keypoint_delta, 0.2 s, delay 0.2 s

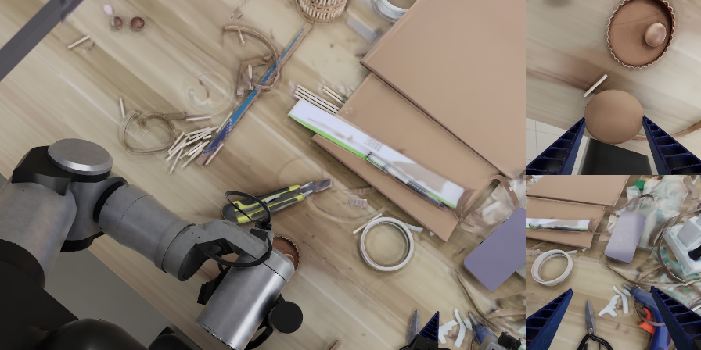R 312 908 -21, 32 62 72, 91 0 -41, 103. L -30 973 16, -3 100 0, 97 3 -24, 74. Camera 1023, 0 97 24, 100 0 0

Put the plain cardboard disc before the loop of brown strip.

R500500500496500502504500498 L457479533499498514509500503
